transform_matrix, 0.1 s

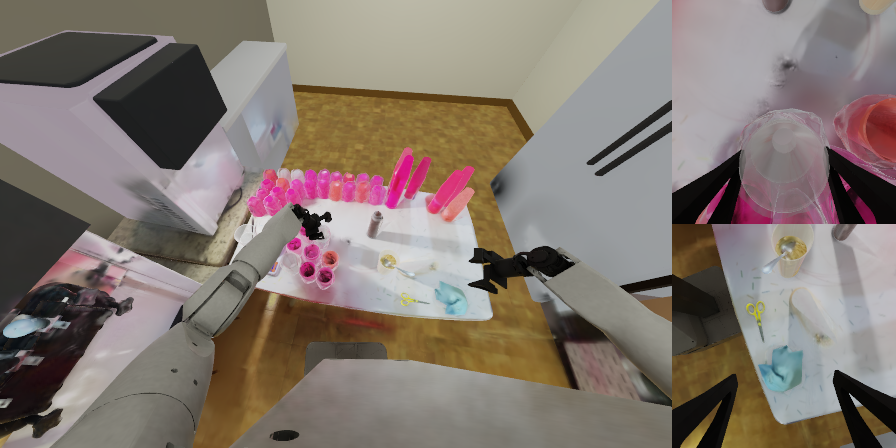R 389 -423 306, 15 39 -91, 93 -37 0, 89. L 640 143 151, 9 -45 -89, -98 -21 0, 72. Base. Head 0 58. Camera 158 61 1001, 53 1 -85, 1 -100 0
right matrix: 0.338 0.929 0.152 0.389 0.844 -0.371 0.387 -0.423 0.416 -0.003 -0.910 0.306; gripper: 0.089
left matrix: 0.188 -0.978 0.091 0.640 -0.869 -0.209 -0.448 0.143 0.457 0.005 -0.889 0.151; gripper: 0.072
base: 0.000 0.000 0.000
head: 0.000 1.016

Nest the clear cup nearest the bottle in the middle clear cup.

right matrix: 0.337 0.929 0.153 0.389 0.845 -0.370 0.386 -0.423 0.415 -0.001 -0.910 0.306
left matrix: 0.186 -0.978 0.092 0.640 -0.868 -0.207 -0.450 0.141 0.459 0.004 -0.888 0.149; gripper: 0.070
